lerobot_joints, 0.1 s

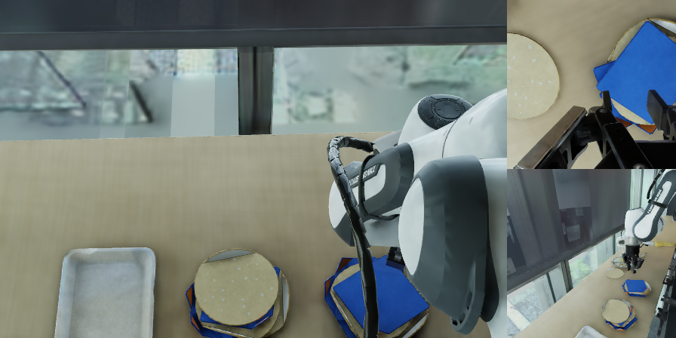R joints -7 36 3 -123 -1 159 -72, 546 -35 99, -3 1 -100, -93 36 3, 40. Camera -10 190 1211, 53 0 -85, -1 -100 0
{"j1.pos": -6.7, "j2.pos": 35.7, "j3.pos": 2.8, "j4.pos": -123.2, "j5.pos": -1.2, "j6.pos": 158.7, "j7.pos": -72.5, "grip.pos": 45}

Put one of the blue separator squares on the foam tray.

{"j1.pos": -6.5, "j2.pos": 30.7, "j3.pos": 3.5, "j4.pos": -132.4, "j5.pos": -2.5, "j6.pos": 164.3, "j7.pos": -74.1, "grip.pos": 46}
